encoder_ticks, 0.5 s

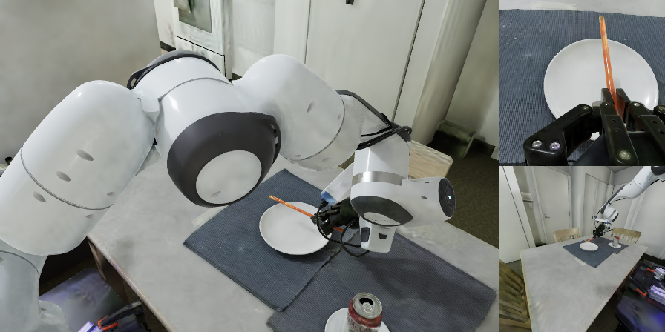R joints -26 44 7 -93 42 111 39, 625 -60 106, 0 74 -67, 100 5 6, 8. Camera 28 -430 783, 56 57 -60, 72 -70 0
1748,2551,2125,990,2528,3308,2494,8

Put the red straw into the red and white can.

1835,2298,2042,771,2333,3479,2508,0
